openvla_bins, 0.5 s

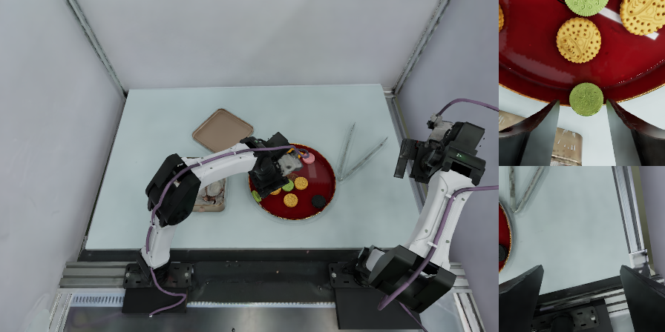R 450 24 825, 18 -6 98, 96 21 -16, 85. L 43 73 1004, 24 39 89, 41 79 -46, 52. Camera 967, -3 -51 -86

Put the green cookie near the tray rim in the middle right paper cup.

128 128 128 128 128 128 255 127 134 137 128 128 128 155
